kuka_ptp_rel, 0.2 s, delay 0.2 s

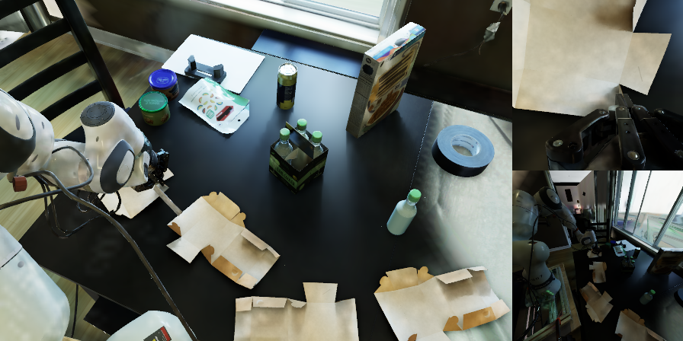R joints 61 48 -30 -120 42 166 114, 541 225 30, 21 -10 -97, 90 -36 24, 2. Camera 0 -175 955, 56 14 -81, 24 -97 0

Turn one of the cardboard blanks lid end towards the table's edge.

PTP_REL {A1 -8.47, A2 0.06, A3 6.86, A4 3.72, A5 -4.48, A6 0.02, A7 -15.68}
GRIP(0.0)
